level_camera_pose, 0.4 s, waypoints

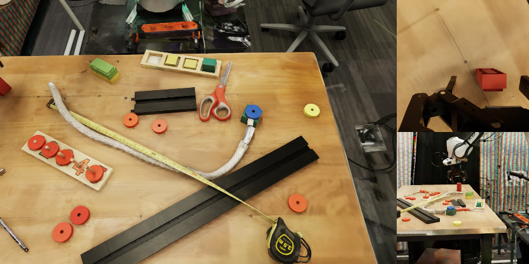R -517 482 399, -21 97 15, 46 -3 89, 81. Camera 541, -1 89 46, 100 1 0
R371620350479597515546497589081

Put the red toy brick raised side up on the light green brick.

R373623350441574531546500589080
